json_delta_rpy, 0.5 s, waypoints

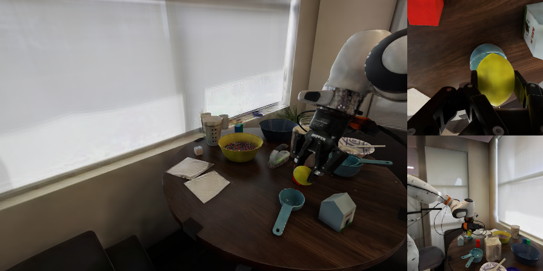R 441 146 95, 15 37 -92, -90 44 3, 46. Camera 299 616 407, 68 -62 -39, -70 -71 -8

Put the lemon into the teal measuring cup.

{"arm": {"position": {"x": 14.6, "y": 29.7, "z": -17.6}, "rotation": {"roll": 6.7, "pitch": -5.0, "yaw": -0.7}, "grip": 0.06}}
